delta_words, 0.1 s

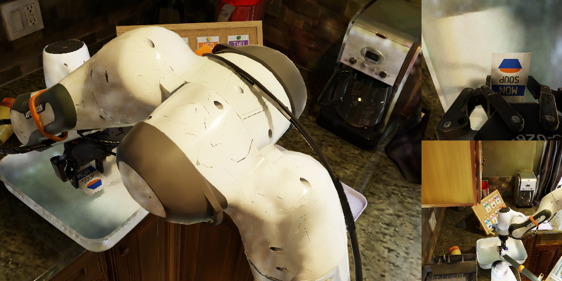R -227 764 670, 0 100 -2, -68 -1 -73, 61. Camera 837, 5 68 73, 100 -8 0

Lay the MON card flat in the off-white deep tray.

R left 9 down 45 away 9 tipaway 1 cw 2 close 40
